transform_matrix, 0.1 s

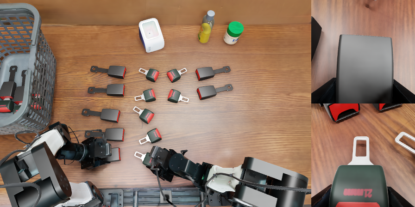R 130 43 15, 30 73 -61, 90 -43 -7, 51. L 155 216 17, -2 -66 -75, -99 -9 10, 50. Camera 35 46 888, 35 -3 -94, -4 -100 1
right matrix: 0.315 0.899 0.304 0.130 0.531 -0.433 0.729 0.043 0.787 -0.068 -0.614 0.015; gripper: 0.051
left matrix: 0.134 -0.991 -0.018 0.155 -0.747 -0.089 -0.659 0.216 0.651 0.102 -0.752 0.017; gripper: 0.050

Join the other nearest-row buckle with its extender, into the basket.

right matrix: 0.311 0.900 0.305 0.129 0.504 -0.429 0.750 0.043 0.806 -0.080 -0.587 0.033; gripper: 0.030
left matrix: 0.091 -0.995 0.030 0.155 -0.795 -0.090 -0.600 0.221 0.600 0.031 -0.800 0.038; gripper: 0.030
